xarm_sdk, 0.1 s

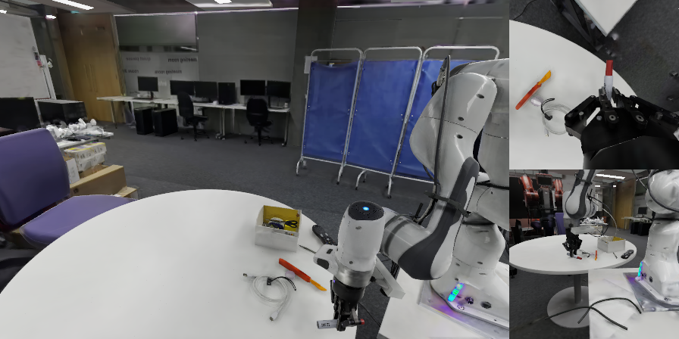R 243 381 80, 0 0 -100, -70 71 0, 18. Camera 147 882 681, 58 -73 -37, -77 -63 4
arm.set_servo_cartesian([242.6, 380.6, 80.5, -179.8, -0.1, -135.4])
arm.set_gripper_position(177)

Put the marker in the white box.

arm.set_servo_cartesian([241.8, 379.3, 84.1, -179.7, -0.1, -135.3])
arm.set_gripper_position(0)
